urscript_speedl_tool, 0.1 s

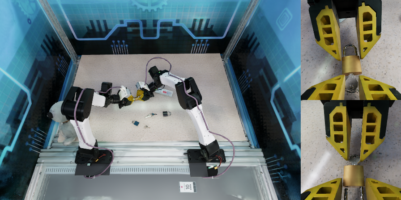R -80 910 555, -79 51 -34, -37 4 93, 23. L -123 910 540, 85 46 27, 29 1 -96, 14. Camera 946, -1 86 51, 100 1 0

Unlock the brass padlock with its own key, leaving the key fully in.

speedl(in_tool([0.000, 0.000, 0.000, 0.00, 0.00, 0.00]), a=5) # right
rq_move(255) # right
speedl(in_tool([-0.005, 0.000, -0.003, 0.02, -0.02, -0.01]), a=5) # left
rq_move(255) # left
